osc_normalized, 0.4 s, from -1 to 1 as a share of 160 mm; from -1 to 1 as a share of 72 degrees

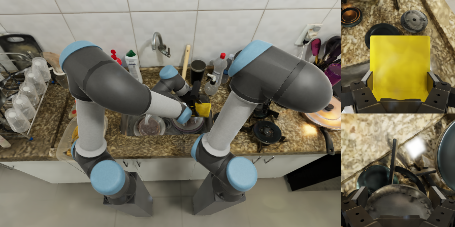R 400 -526 100, -19 -15 -97, -83 55 8, 81. L 379 -143 126, -19 -57 -80, -95 31 0, 65. Camera -177 18 998, 52 -1 -85, -2 -100 0

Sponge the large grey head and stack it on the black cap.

[-0.049, 0.166, 0.192, -0.011, -0.024, 0.244, 0.03, 0.016, -0.129, -0.003, 0.000, 0.000, 0.000, 0.40]
